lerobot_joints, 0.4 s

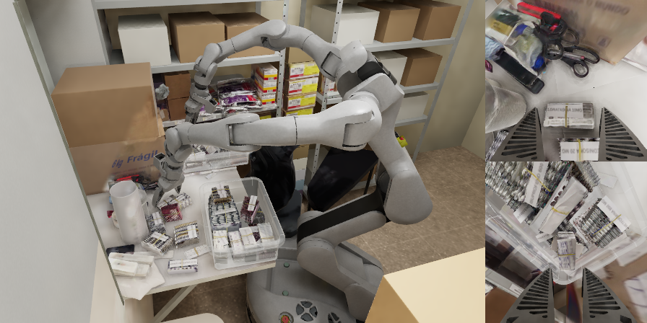R joints 65 -40 -138 -69 -21 39 39, 671 -341 176, 34 -10 -94, 28 96 0, 55. L joints -36 10 115 -47 -106 46 1, 683 24 33, 32 -22 -92, -56 -83 0, 109. Camera 219 1010 932, 11 -82 -56, -99 -14 0
{"right_j1.pos": 65.0, "right_j2.pos": -40.1, "right_j3.pos": -138.0, "right_j4.pos": -69.1, "right_j5.pos": -20.8, "right_j6.pos": 38.9, "right_j7.pos": 39.1, "right_grip.pos": 46, "left_j1.pos": -36.2, "left_j2.pos": 10.4, "left_j3.pos": 114.7, "left_j4.pos": -47.0, "left_j5.pos": -105.6, "left_j6.pos": 46.1, "left_j7.pos": 0.9, "left_grip.pos": 91}

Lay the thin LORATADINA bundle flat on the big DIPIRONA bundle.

{"right_j1.pos": 65.0, "right_j2.pos": -40.1, "right_j3.pos": -138.0, "right_j4.pos": -69.1, "right_j5.pos": -20.8, "right_j6.pos": 38.9, "right_j7.pos": 39.1, "right_grip.pos": 46, "left_j1.pos": -35.1, "left_j2.pos": 9.6, "left_j3.pos": 115.2, "left_j4.pos": -45.4, "left_j5.pos": -104.9, "left_j6.pos": 45.3, "left_j7.pos": -0.1, "left_grip.pos": 92}
